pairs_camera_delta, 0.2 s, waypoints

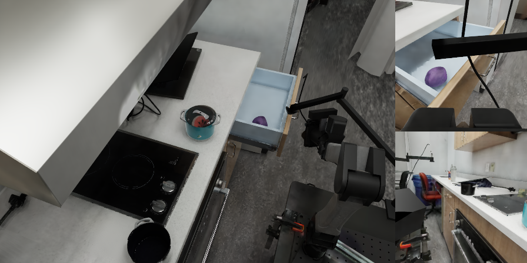R 408 18 1191, -19 -38 91, 98 -12 15, 0. Camera 883, 0 -66 -75

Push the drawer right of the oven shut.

position x=-8 y=+9 z=+41 rotation rx=+7.0 ry=-5.7 rz=-5.4
